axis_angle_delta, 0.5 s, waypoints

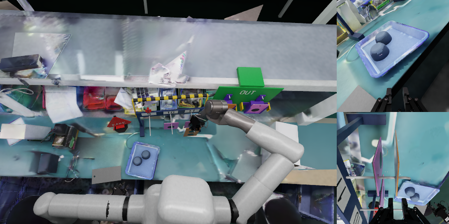R 405 -83 258, -3 32 -95, -99 -11 -1, 15. L 87 305 24, 77 -53 -36, -64 -68 -35, 21. Camera 77 54 1222, 39 -1 -92, 2 -100 2

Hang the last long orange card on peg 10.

right position: 0.0 0.0 0.0; rotation: -0.11 -0.99 0.08 0.1; gripper: 1.6
left position: -2.0 0.8 -3.3; rotation: -0.07 0.10 0.99 12.5; gripper: 2.2
